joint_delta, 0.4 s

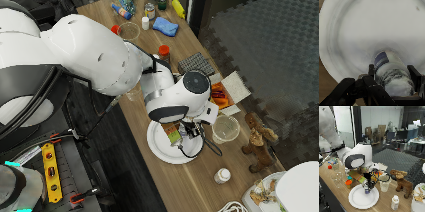R joints 11 39 -12 -116 15 154 -13, 588 -18 48, -1 0 -100, 0 100 0, 47. Camera 364 -270 948, 18 38 -91, 90 -43 0

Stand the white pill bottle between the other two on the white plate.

R495503506500504508497460
